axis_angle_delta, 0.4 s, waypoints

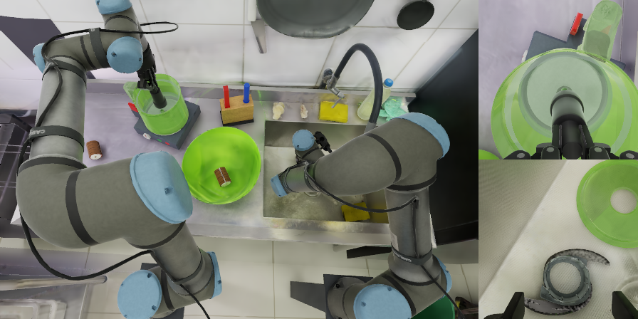R 563 -231 92, 18 -31 -93, -87 -50 0, 80. L 626 377 485, 1 0 -100, 100 0 1, 19. Camera 62 56 1223, 39 2 -92, 6 -100 0

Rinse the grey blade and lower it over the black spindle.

right position: 0.0 0.0 0.0; rotation: -0.55 0.17 0.81 0.4; gripper: 8.0
left position: 0.0 0.0 -1.4; rotation: -0.73 0.60 -0.32 0.8; gripper: 0.0
